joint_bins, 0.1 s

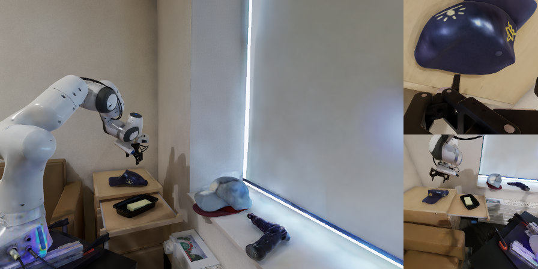R joints 3 49 19 -84 9 154 8, 770 286 154, 30 38 -87, 2 91 40, 89. Camera -373 -812 524, 88 46 -13, 47 -88 2

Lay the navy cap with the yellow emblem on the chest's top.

done
